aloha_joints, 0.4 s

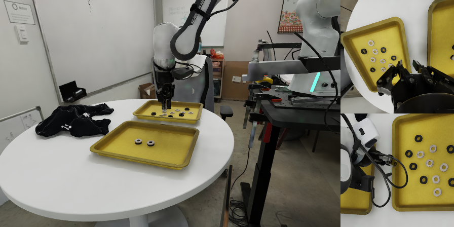R joints 21 46 -9 -109 10 153 20, 597 115 78, -1 -3 -100, 26 97 -3, 38. Camera 403 872 342, 21 -91 -36, -97 -22 -1
[0.366, 0.795, -0.163, -1.898, 0.183, 2.662, 0.357, 0.46]

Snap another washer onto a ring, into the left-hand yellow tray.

[0.277, 0.739, -0.157, -2.001, 0.241, 2.724, 0.331, 0.46]
